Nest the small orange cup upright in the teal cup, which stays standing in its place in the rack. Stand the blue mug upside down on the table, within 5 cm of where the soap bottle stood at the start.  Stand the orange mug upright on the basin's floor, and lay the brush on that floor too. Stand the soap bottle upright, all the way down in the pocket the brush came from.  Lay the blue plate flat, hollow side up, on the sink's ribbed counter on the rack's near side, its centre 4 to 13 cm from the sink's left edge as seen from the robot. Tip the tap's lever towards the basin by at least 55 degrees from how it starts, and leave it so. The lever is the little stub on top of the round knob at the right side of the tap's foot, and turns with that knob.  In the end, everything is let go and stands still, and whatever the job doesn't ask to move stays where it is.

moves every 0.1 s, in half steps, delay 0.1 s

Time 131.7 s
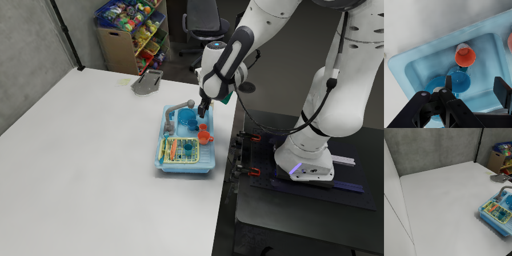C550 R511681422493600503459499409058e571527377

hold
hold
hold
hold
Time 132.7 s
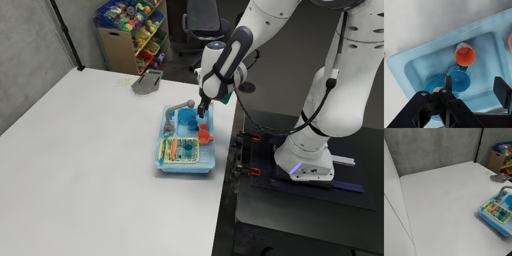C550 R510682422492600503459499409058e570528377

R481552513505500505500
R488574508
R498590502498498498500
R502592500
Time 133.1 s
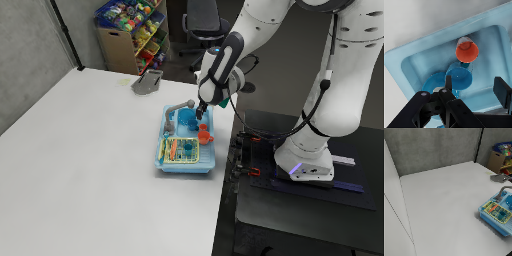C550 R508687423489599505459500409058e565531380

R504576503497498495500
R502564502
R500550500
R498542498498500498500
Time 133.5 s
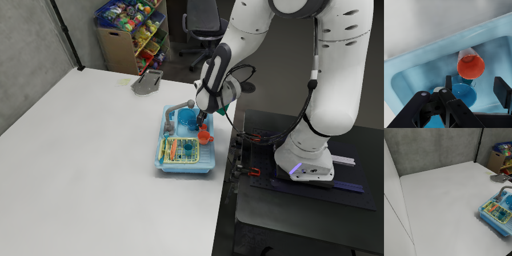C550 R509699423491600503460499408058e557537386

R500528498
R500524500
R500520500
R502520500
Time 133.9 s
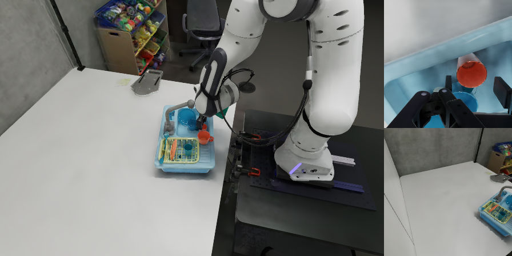C550 R509703422492600503460499408058e554541389

R504520501
R506520499498500498500
R507520497
R505516497
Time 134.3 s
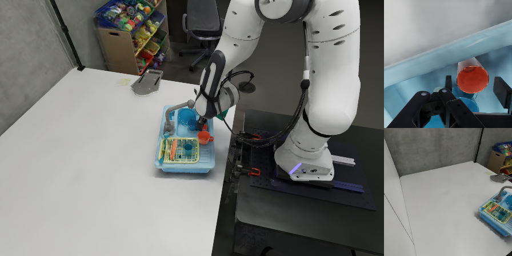C550 R510706422493600502460499409058e552542391

R502512498
R502506500
hold
hold
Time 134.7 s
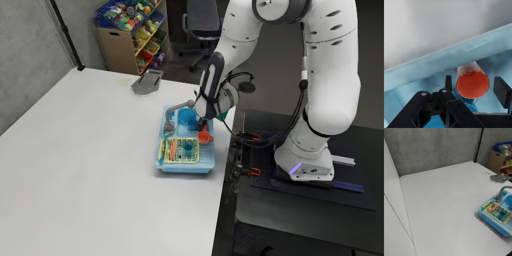C550 R510707421493600502460499409058e552543391

R502500500500500500460
R500500500500500500460
R500500500500500500460
R500500500500500500460
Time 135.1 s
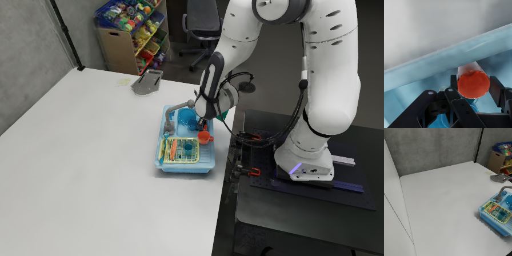C550 R510707422493600502460499409041e552543392

R500500500500500500460
R500500500500500500460
R500500500500500500460
hold
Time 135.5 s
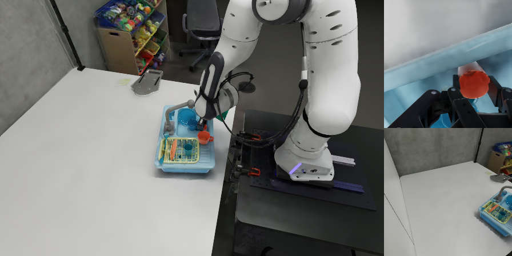C550 R510707422493600502460499408040e552543391

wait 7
R511486494497500495490
R521472485495500493490
R521456485495500493490
R521442483495500493490
R522426481495500493490
R524418480495500493490
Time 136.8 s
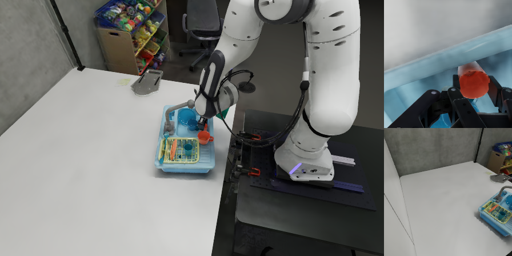C550 R511704422495600501460499408040e554540388

R523406474491500503490
R520396467486502510490
R520390455483502513490
R520384447483500513490
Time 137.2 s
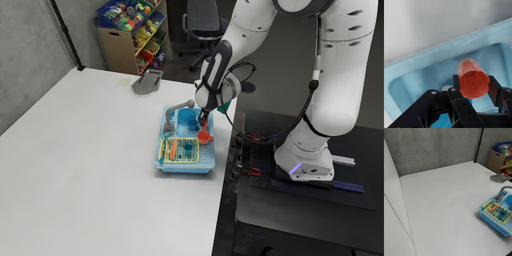C550 R511693420492600498460494409040e562533383

R511374429486498508490
R500366411491498503490
R480370395498498498490
R466378384505500495490
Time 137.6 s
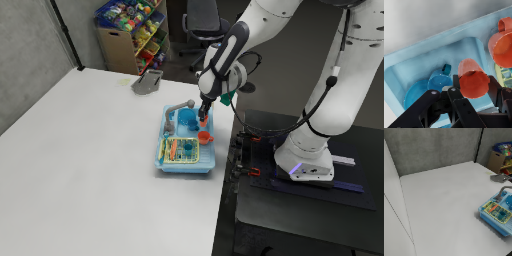C550 R509680414488599493462489408040e574527377

R456410391509502495490
R454442405511502496490
R455468423511504496490
R454502441511504498490
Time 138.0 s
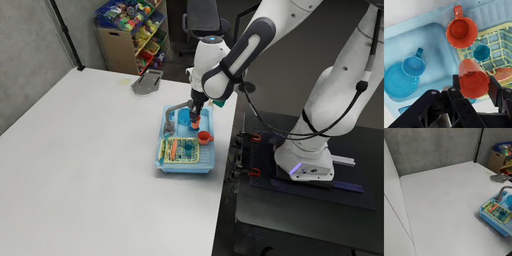C550 R498667397488599498463493407040e583523368

R443524455510504500490
R447532468508504501490
R460560475504504499490
R473576479503504494490
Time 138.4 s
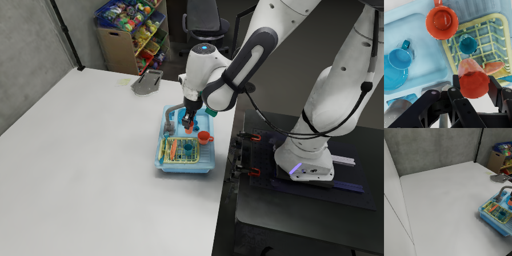C550 R491670391487599502463497407040e578524369

R485576483503502494490
R490574486501502494490
R495564493501502494490
R498554498501504494490
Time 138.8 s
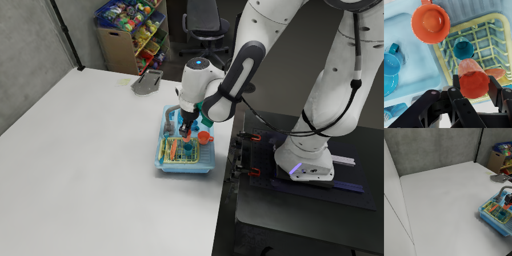C550 R490680388489599502463498407040e569528372

R498538502503504496490
R500530502
R502526502503502496490
R504524501
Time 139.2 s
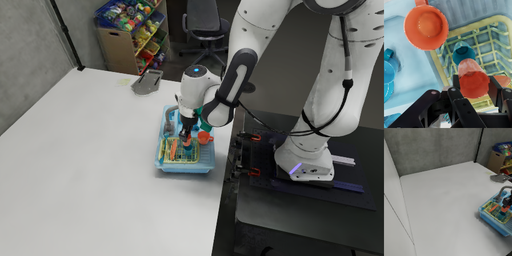C550 R490686388490600502463498407040e563530375

R504522503
R502518502
R504516503
R506516501503502496490
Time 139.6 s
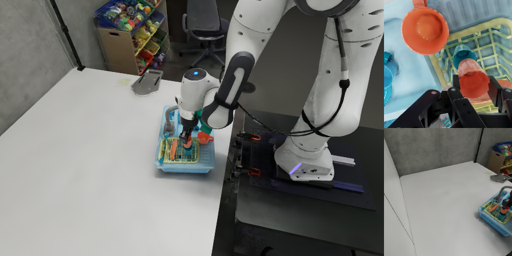C550 R491688388491600501463498407040e561532375

R508516501
R506512503
R504508503
R502504502
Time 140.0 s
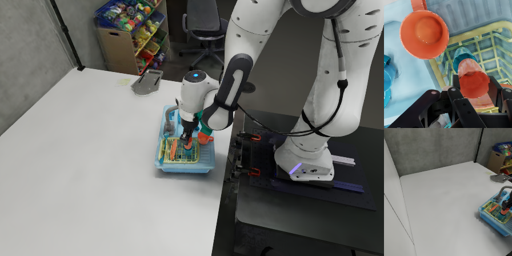C550 R491690388492600501463498407040e560533376

hold
hold
R501500504
hold
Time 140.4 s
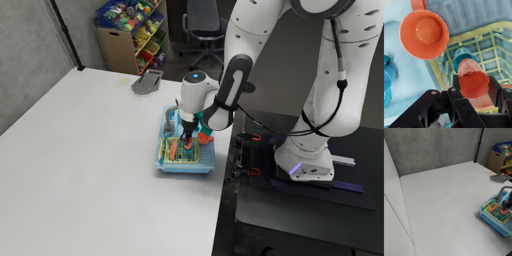C550 R491690388492600502463499407040e560533376

hold
hold
hold
hold
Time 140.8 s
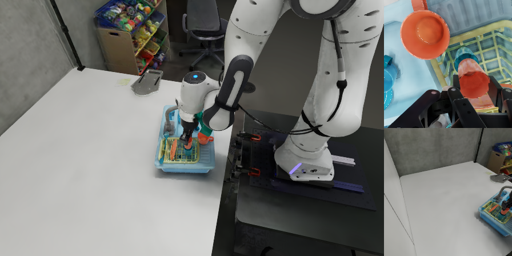C550 R491690388492600503462499407040e559533375

R500506502
R498512502
R493516503500500502490
R491518503
R491526503
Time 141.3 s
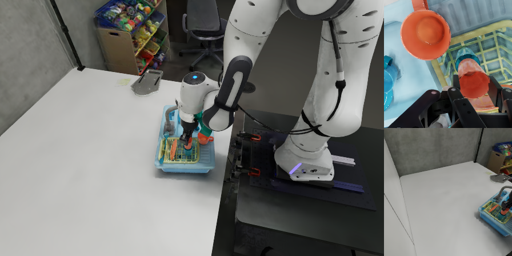C550 R491691389492600503462500407040e558533375

R494530501
R496526499
R498524498
R498522498
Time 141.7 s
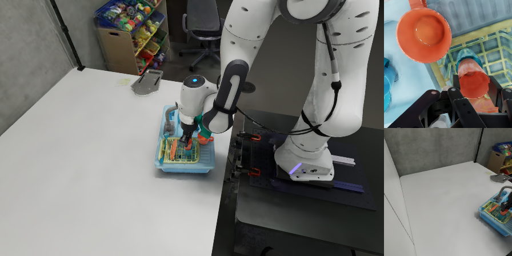C550 R491695389492600503462499407040e555536376

R500520498500500500490
R500520498
R500518500
R498514500
